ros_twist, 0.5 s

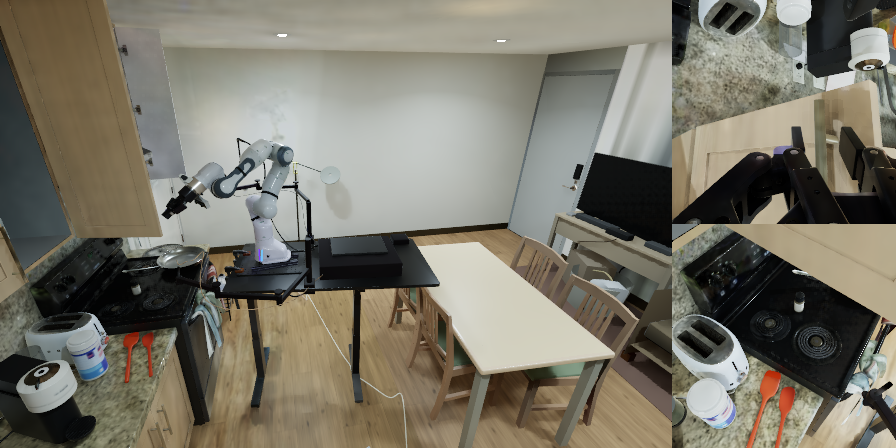R 384 332 648, 61 56 -56, -67 74 0, 33. Camera -328 1776 1212, -6 -91 -40, -100 6 0

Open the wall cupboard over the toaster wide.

twist: {linear: {x: -0.009, y: -0.032, z: 0.013}, angular: {x: 0.00, y: 0.00, z: 0.00}}
gripper: {position: 0.040}
